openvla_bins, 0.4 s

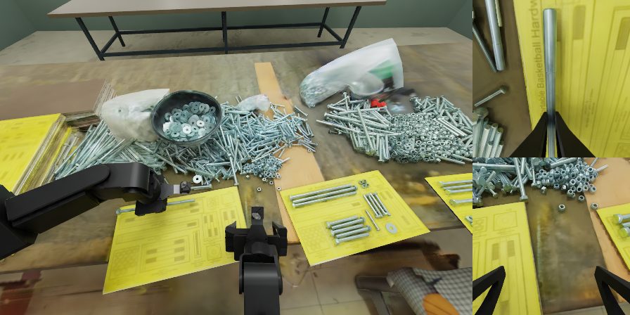R 50 186 489, 4 -22 97, 100 0 -4, 99. L -222 140 539, 1 53 85, 17 84 -52, 8. Camera 557, -1 -60 -80

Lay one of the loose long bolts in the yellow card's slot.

128 128 128 128 128 128 253 129 135 135 127 129 127 0
